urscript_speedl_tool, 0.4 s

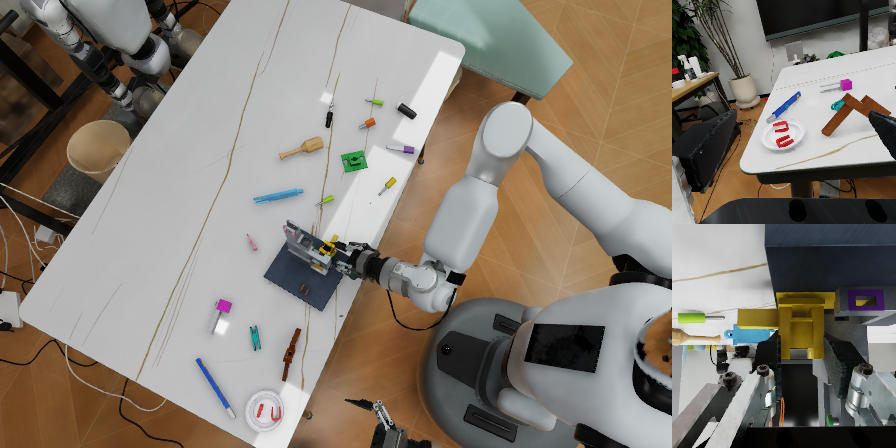R -20 1055 278, -74 52 43, -50 0 -87, 32. L 2 962 -120, -94 3 33, 33 24 91, 102. Camera 1100, 0 95 31, 100 0 0

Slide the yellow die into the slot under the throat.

speedl(in_tool([0.004, 0.005, 0.002, 0.00, 0.00, 0.00]), a=5) # right
rq_move(255) # right
speedl(in_tool([0.000, 0.000, 0.000, 0.00, 0.00, 0.00]), a=5) # left
rq_move(0) # left
